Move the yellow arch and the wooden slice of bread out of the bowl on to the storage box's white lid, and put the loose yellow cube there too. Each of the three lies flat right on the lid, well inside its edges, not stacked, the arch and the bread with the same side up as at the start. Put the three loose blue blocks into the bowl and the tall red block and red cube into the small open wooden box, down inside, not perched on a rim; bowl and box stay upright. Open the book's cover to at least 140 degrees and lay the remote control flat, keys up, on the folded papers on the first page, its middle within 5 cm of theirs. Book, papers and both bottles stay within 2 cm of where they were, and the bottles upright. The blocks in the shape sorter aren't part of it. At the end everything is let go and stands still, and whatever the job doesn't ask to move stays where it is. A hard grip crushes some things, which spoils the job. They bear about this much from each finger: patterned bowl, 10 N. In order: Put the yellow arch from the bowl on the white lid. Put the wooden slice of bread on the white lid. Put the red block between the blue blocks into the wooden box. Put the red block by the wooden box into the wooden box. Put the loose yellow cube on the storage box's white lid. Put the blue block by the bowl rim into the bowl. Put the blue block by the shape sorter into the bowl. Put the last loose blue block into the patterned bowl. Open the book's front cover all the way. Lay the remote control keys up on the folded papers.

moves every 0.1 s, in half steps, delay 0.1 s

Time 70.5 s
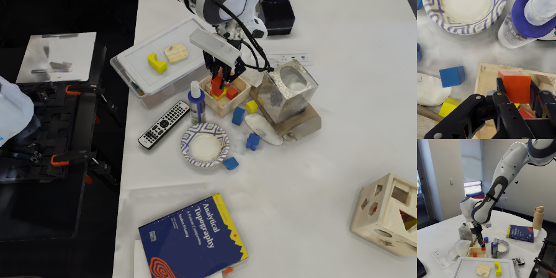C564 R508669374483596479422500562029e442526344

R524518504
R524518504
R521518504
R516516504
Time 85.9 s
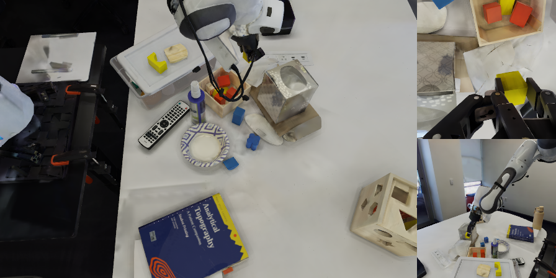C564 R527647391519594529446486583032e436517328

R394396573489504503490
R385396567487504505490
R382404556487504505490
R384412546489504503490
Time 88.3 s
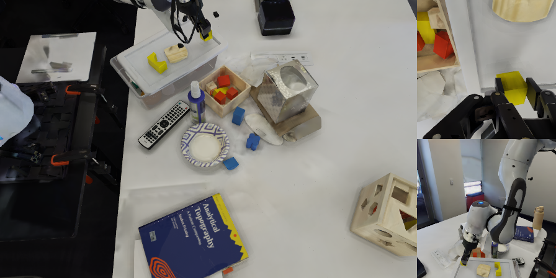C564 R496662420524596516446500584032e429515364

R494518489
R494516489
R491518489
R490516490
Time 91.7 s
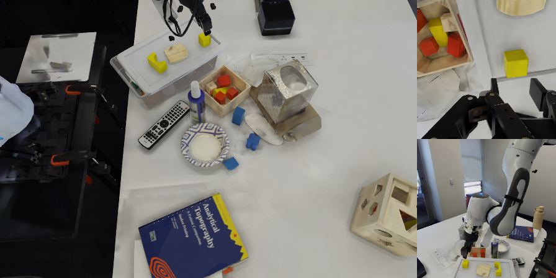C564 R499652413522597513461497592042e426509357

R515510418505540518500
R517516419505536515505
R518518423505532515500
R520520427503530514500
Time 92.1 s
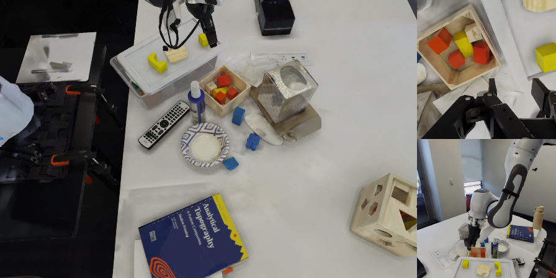C564 R504653400519598510479494598047e427508350

R523522430505528513500
R527526432506530514500
R531528433507532515500
R533530431507536515500
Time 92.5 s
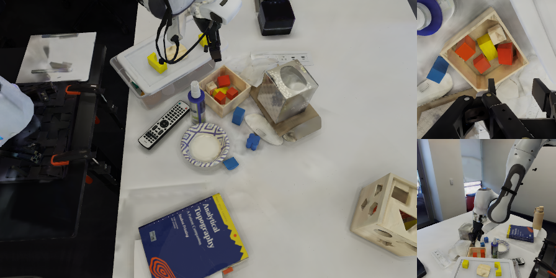C564 R508654387516598508494493600048e429508345

R534532433507536515500
R531534433507536518505
R527534434507538518505
R527532434509540517505
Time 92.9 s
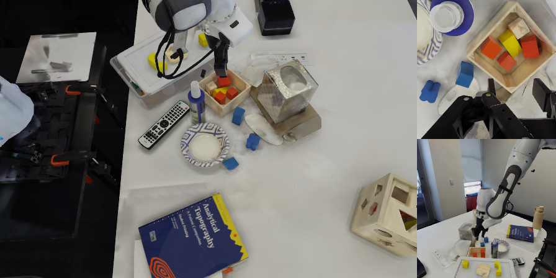C564 R513656374511599507512492599053e431510340

R524532434509540517500
R520532433509540517500
R518532432509540517500
R516534429509540517500
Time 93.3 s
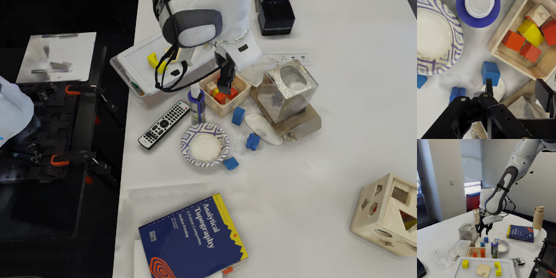C564 R516659362506600507531491595053e434512335

R514534428507540515500
R511534425507540515500
R508534425507540515500
R506534425509536514505
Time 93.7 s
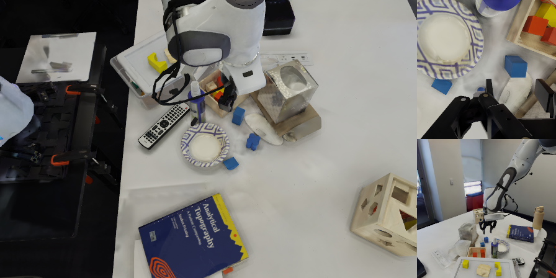C564 R518661349501600509549492587053e435515330

R506534425507532513505
R504534424507530513500
R504534424507530513500
R506536425507532513500
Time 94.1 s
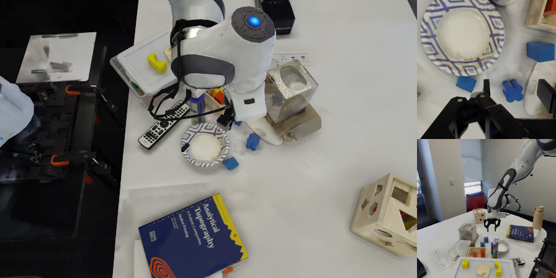C564 R518664336498599510561493579058e437517325

R506538425507534513500
R508542428507538515500
R511544430507544515500
R517550444509546517505
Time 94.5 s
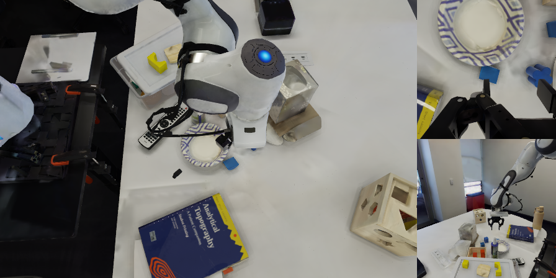C564 R518667323494599512574496567058e438520320

R522554457509548517505
R521560476509538514500
R520564488507526510500
R515560495507518507500
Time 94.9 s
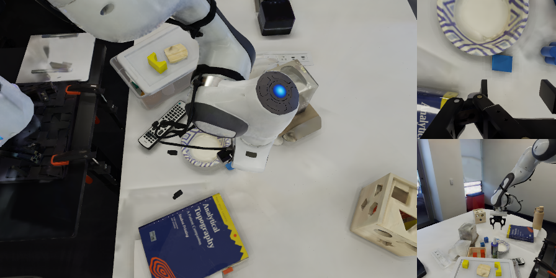C564 R520672317491598515585500552064e441526317

R506554503506512506500
R499546507506508506500
R495538509506506503500
R493534507506506503500
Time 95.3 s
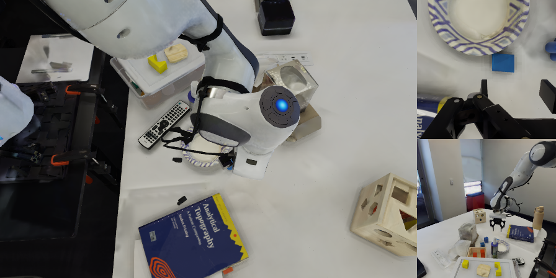C564 R520677316490598516586501550064e443530317

R493534507504506501500
R493534507504506501500
R493532507503506500500
R497528506504506498500
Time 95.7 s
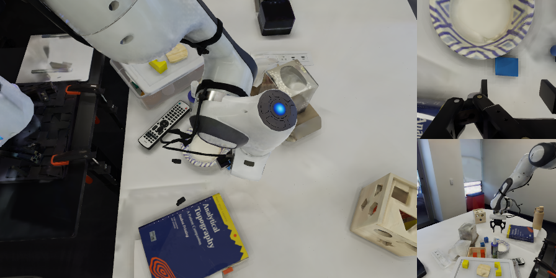C564 R519679317489598516587502550064e444531317

R500524506504506498500
R500520506504506498500
R502520504504506498500
R502518504504506498500
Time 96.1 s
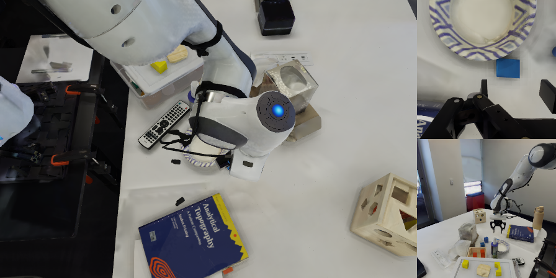C564 R519680317489598517587502549064e444532316

R502518504
R501514501
R503506500
R504500501
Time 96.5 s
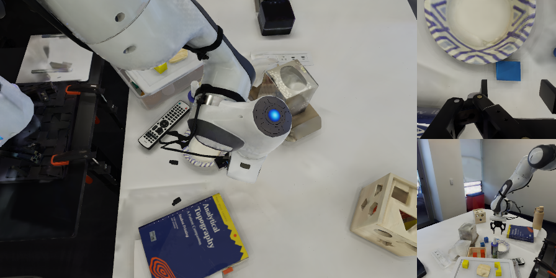C564 R518683317489598518588501547064e444533316

R504498501
R503496503
hold
hold
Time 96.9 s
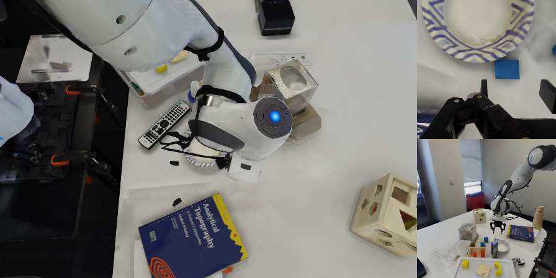C564 R519683317490598518588500547063e445534316

hold
hold
hold
hold
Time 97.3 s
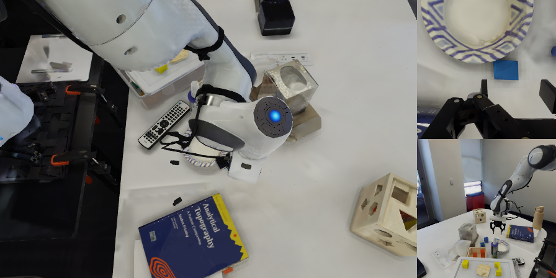C564 R519682318490598518588500548063e445534316

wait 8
R504516498499498501500
R513532498
R513546501500496500500
R511554503
R507556504
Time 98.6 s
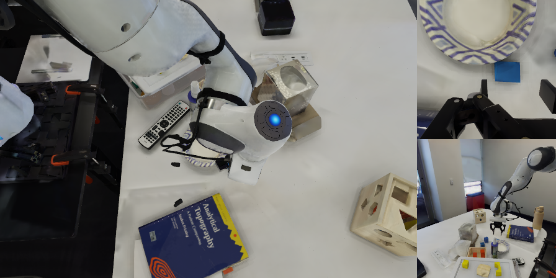C564 R519687318489598519587501548063e446537316

R507550504
R511542503
R511534503496498496500
R510528501496498496500
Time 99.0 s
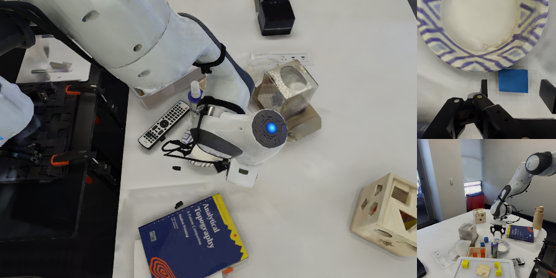C564 R517693319487597520587501549063e447541315

R510524501494498494500
R507522501494498494500
R506522503494498494500
R504520501494498494500
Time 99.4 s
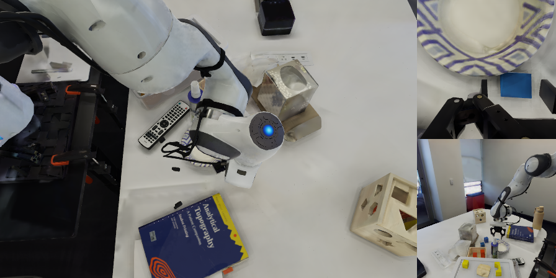C564 R516695320487597520587501549063e448543315

R506516500496498496500
R507512498496498496500
R510508498496498496500
R511506497494500494500
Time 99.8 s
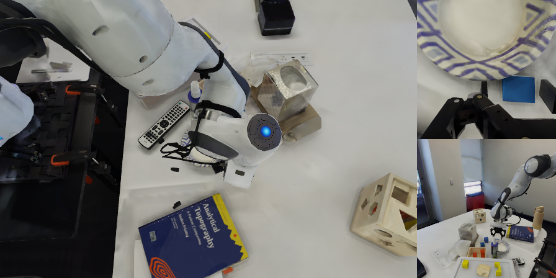C564 R516696320487597520587501549063e448544315

R511506497494500494500
R511506497494500494500
R507506498
R503504500
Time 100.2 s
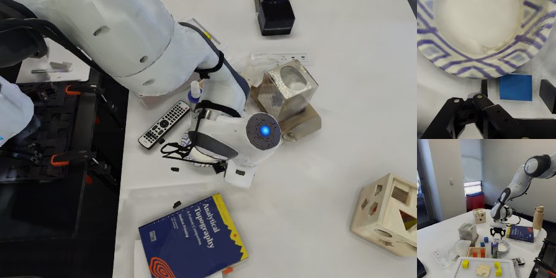C564 R517697320489598519587500549063e448544316

R500502497
R498500493
R497500492
R497498494
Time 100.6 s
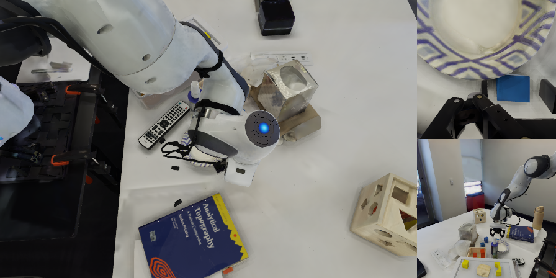C564 R518697320490598518587500550063e448544316

hold
hold
hold
hold
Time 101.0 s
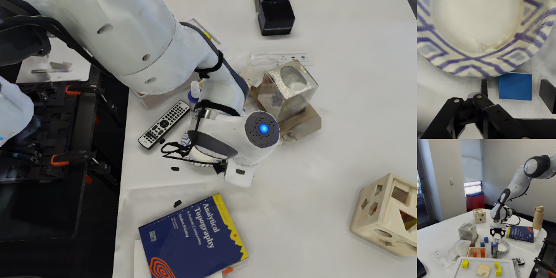C564 R517697320490598518587500549063e448544316

hold
hold
hold
R499498499501498501460
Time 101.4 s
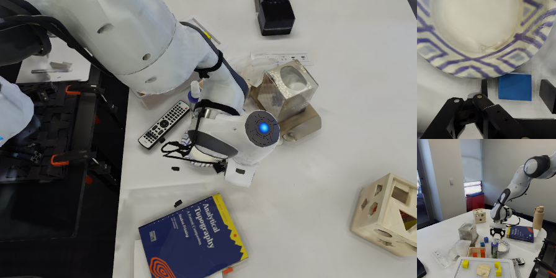C564 R517697320490598518587500549063e449544317

R499498499501500501460
R497498500501500501460
R497498500501500501460
R499498501501500501460
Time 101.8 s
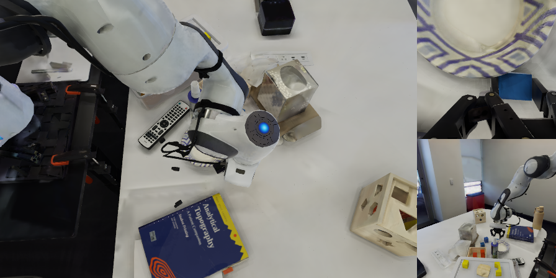C564 R517697320490598518587500549037e449544317

R499498501501500501463
R499498501501500501463
R499498501501500501463
hold
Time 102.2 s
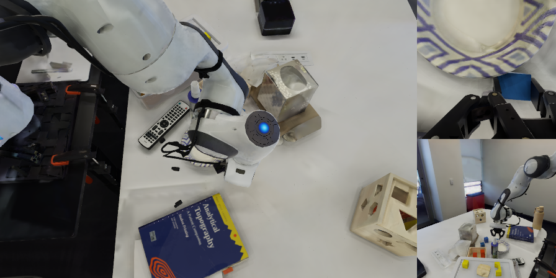C564 R517697320490598518587500549037e448544317

hold
hold
hold
R503496497
R506496497
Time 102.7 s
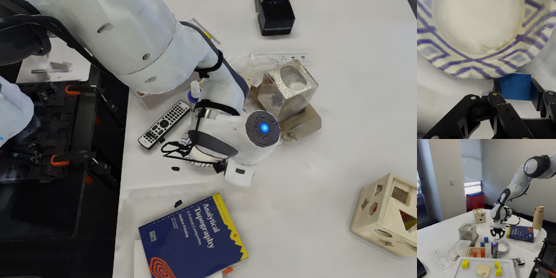C564 R517697320489598518587501549037e448544317

R507496496
R508496494
R503494497
R499494499
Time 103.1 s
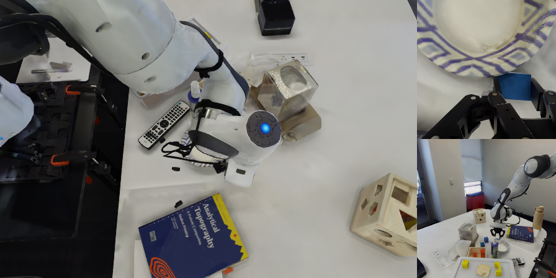C564 R517697319489598518587501549037e448544316

R496470496
R494448492
R498408484
R502378477
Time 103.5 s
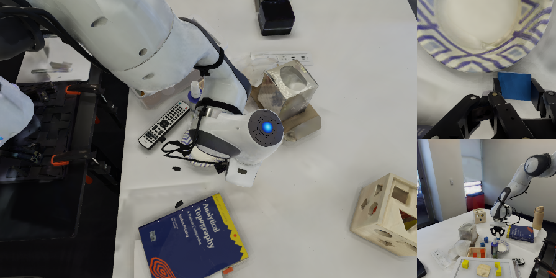C564 R518692318489598518587501549037e447540316

R483366500500496500490
R461368523500494500490
R430384555500492500490
R410400577500494500490
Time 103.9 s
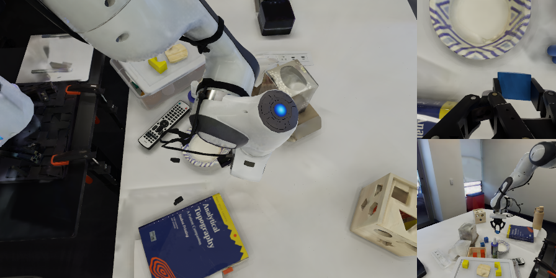C564 R518673318489598518586500550037e441527317

R404418580
R411432575499496499490
R421446568
R429458562498498493490
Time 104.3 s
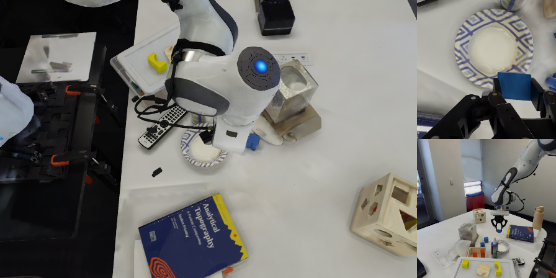C564 R505662329486597518584503554037e434514321

R440486559498500493490
R452510556500500492490
R474542542501500493490
R494564530501500493490
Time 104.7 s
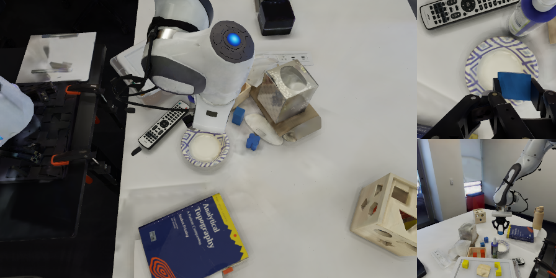C564 R496662337486598517583503556037e430510324

R507582515500500494490
R514592511501500493490
R520578508500500494490
R524572507500498494490
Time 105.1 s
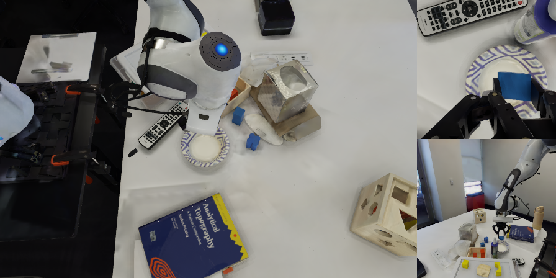C564 R493671339486597517583503555037e434513324

R527564504500496494490
R530560501500496492490
R528552499500496492490
R521548498498496493490
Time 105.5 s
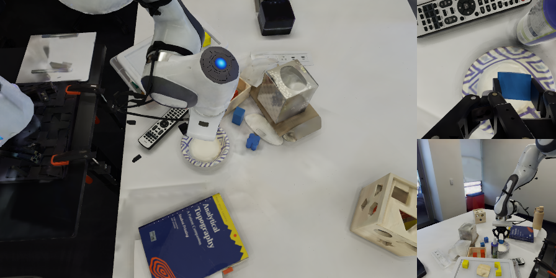C564 R494678339486597518583502555037e437518324

R518542498498496493490
R517538497498496493490
R516536498498496493490
R516536498498496493490
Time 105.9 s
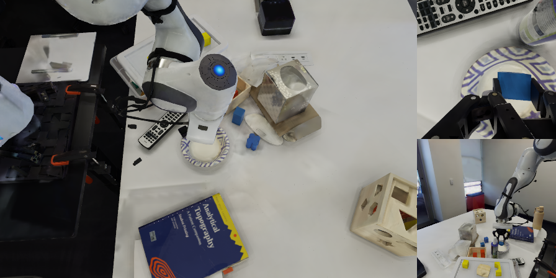C564 R493681339485597518583502555037e439521323

R514536497498496493490
R516534498498496493490
R518528498498496493490
R520522497498496493490
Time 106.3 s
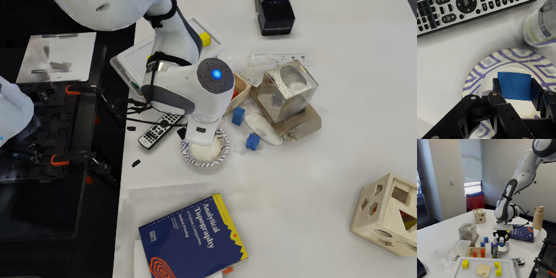C564 R492683339485597518584502555037e440522323

R521520498498496493490
R523518497498494493490
R521518498498494493490
R518516498498496493490
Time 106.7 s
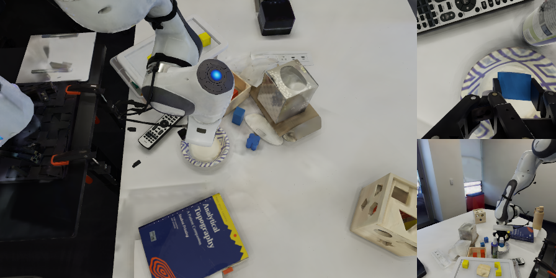C564 R493684339487598517583501556037e441523323

R511514500
R506508500
hold
hold
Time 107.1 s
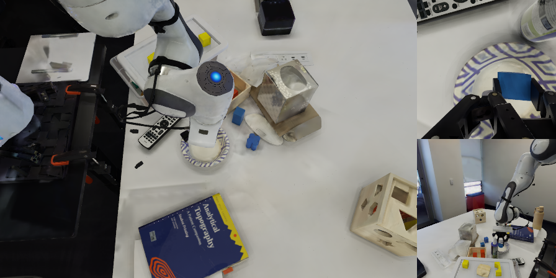C564 R495687339489598516582500557037e442525324

R500494500
R499494501
R497496500
R496496502
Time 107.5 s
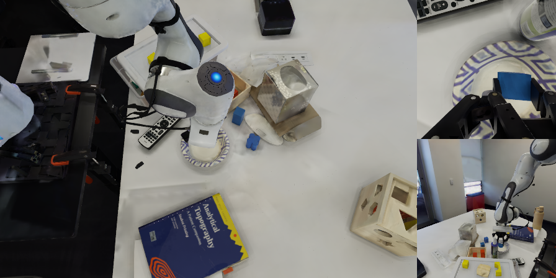C564 R495686339489598517582500557037e442525324

R496496502
R496496502
R496496502
R496496502
R496496502
R496496502
R496496502
R496496502
R497496500
R497496500
R499496501
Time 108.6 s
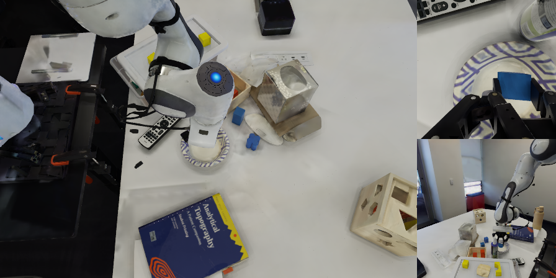C564 R495686339489598517582500557037e442525324

hold
hold
hold
hold
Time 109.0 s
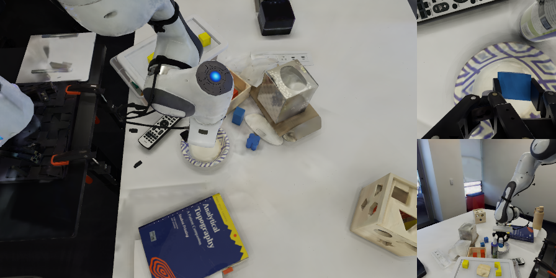C564 R494686339489598517582500557037e442525324

hold
R507516501
R514530503
R514544503
R514558503
R513562501
R513564498
R508556497
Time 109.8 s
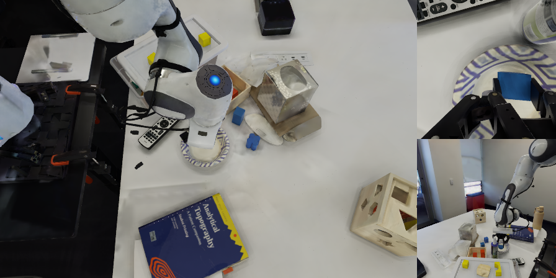C564 R494691340488598517582500557037e443528324

R506548497
R510538496
R513528495
R515524495499500499514
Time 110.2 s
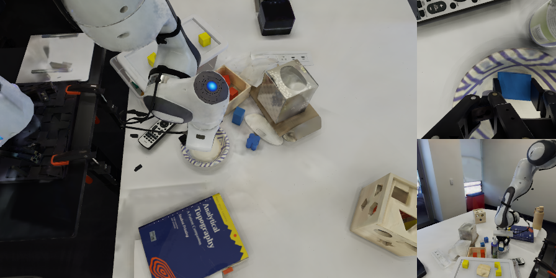C564 R492694340488598517582500557037e445531324

R515522495499500499510
R515522495499500499510
R514522494
R511520494
